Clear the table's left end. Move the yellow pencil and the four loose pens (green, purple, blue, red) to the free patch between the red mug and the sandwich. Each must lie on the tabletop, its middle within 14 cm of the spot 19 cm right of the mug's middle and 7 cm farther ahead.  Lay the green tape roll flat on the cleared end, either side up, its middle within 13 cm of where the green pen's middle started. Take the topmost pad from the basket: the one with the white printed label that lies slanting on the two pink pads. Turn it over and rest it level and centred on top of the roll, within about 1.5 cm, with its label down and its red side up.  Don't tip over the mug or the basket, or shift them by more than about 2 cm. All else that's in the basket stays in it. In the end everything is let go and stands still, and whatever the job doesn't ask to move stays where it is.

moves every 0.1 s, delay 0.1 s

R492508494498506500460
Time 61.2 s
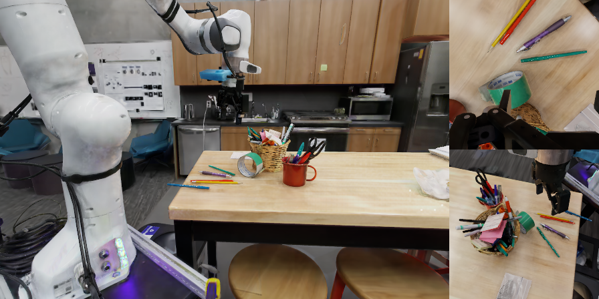C516 R502537448491599505443491582089e426437363

R483516488497512500460
R475524482495517499460
R470527478495520498460
R469526474495521496467
R470525471495522495476
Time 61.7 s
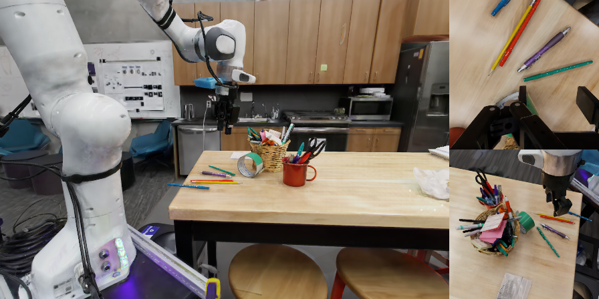C516 R495545444489599501456494590054e424437362

R471524470495523495485
R471524469495523494494
R472524470495523494500
R473524470495522494500
R473524470495522494500
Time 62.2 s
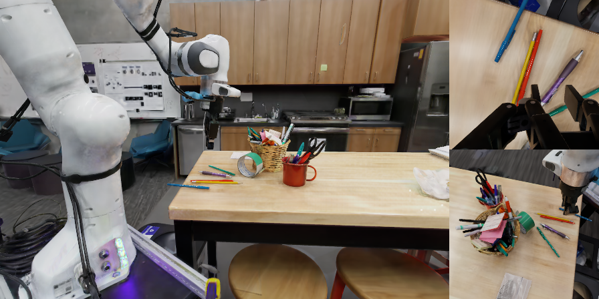C516 R484555437489599496479502598034e419438359

R474525471495523495500
R483516478497517495500
R485514480498516496500
R486512483499515496500
R486513484499515496500
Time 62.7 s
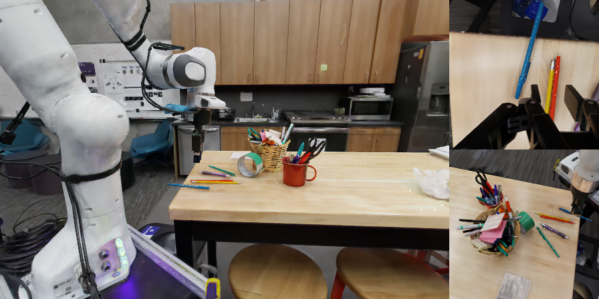C516 R473565428490599490503510599034e413438356

R489509488500511497500
R491507490500510497500
R493506491500509497500
R494505492500509497500
R495505493500508497500
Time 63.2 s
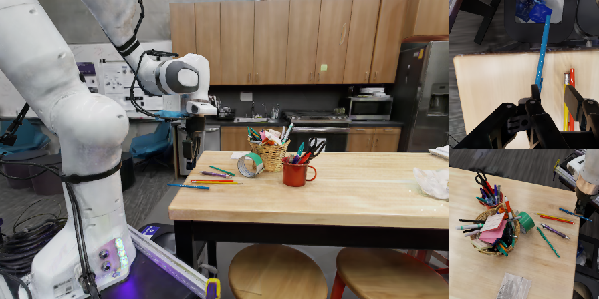C516 R468569424490599488515513598034e411439355

R495504493501508497500
R496504494501507497500
R496503494501507497500
R497503494501506498500
R499501496501505498500
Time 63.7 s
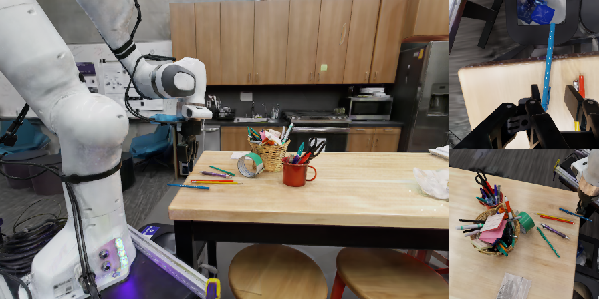C516 R466572422490599487521515597034e410439355

R501499497502504498500
R502498498502503498500
R502498499502503498500
R502498499502503498500
R503498499502503498500
R502498499501502498500
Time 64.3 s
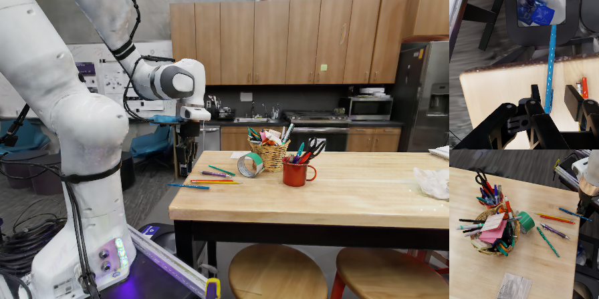C516 R465572422490599487524515596034e409439354

R501498499
hold
hold
hold
hold
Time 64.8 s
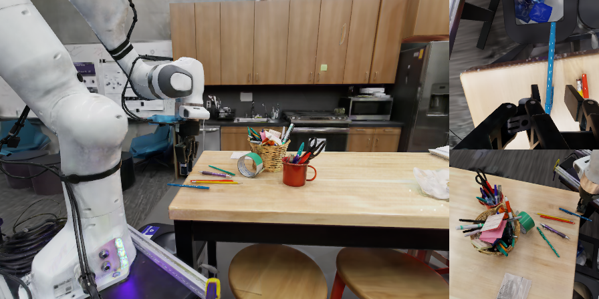C516 R466572421492599488525513596034e407440353

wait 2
R500512500
R500520500
R500524500
R499526501
R500524502499499501500
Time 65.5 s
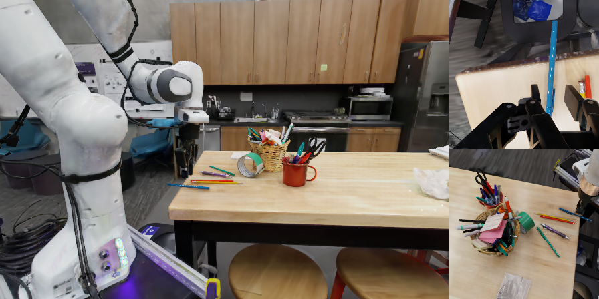C516 R466575421493599489525512596034e409439355

R500522502
R500517502
R500515502
R500513502
R500512501
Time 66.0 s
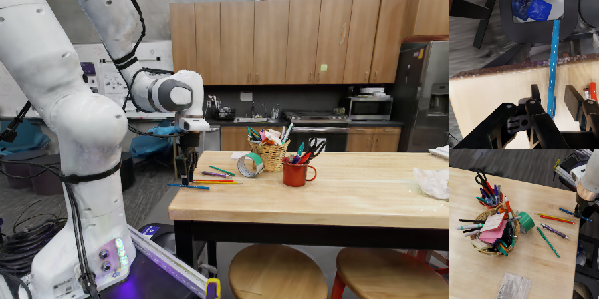C516 R466581421493599489525512596034e413438359

R500512501
R500513501
R500512501
R500510501
R500507501
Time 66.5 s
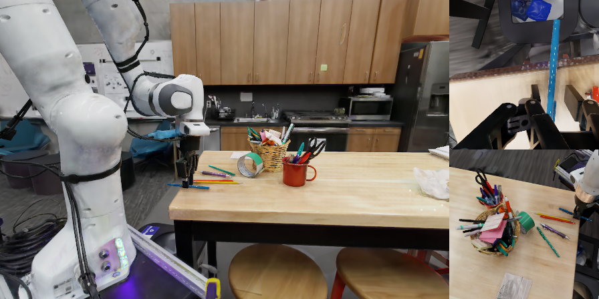C516 R466584421493599489525512596034e416438362

R500507500
R500507500
R500507500
R500507500
R500507500
R500507500
R500507500
R500507500
R500507500
R500507500
R500507500
R500502500
R500497500
R500497500
R500497500
R500497500499500501466
R500497500499500501466
R499498500499500501469
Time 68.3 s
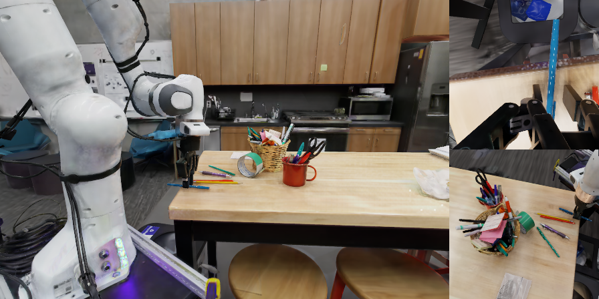C516 R466584421493599489525512596026e416438362

R499498500499500501478
R499498500499500501488
R500498500499500501494
R500498500499500501494
R500499500500500501494
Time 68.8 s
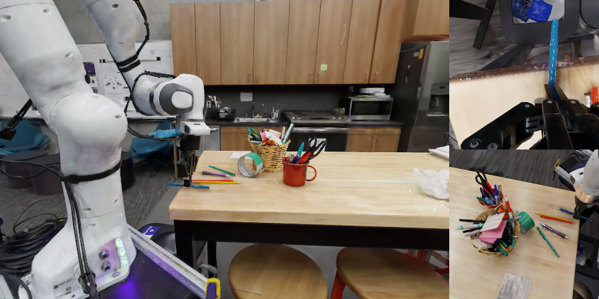C516 R465583421492599489525513596007e416438362

hold
hold
hold
hold
hold
